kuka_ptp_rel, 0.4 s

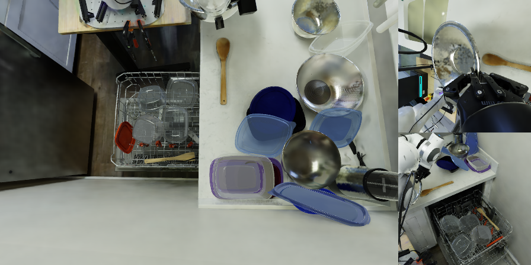R joints 11 15 31 -102 21 100 121, 350 437 177, -51 18 -84, 86 15 -48, 12. Camera 859 327 752, -15 2 -99, 9 100 0

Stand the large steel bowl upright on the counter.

PTP_REL {A1 4.85, A2 5.63, A3 0.25, A4 4.87, A5 -1.25, A6 -1.72, A7 7.09}
GRIP(0.0)
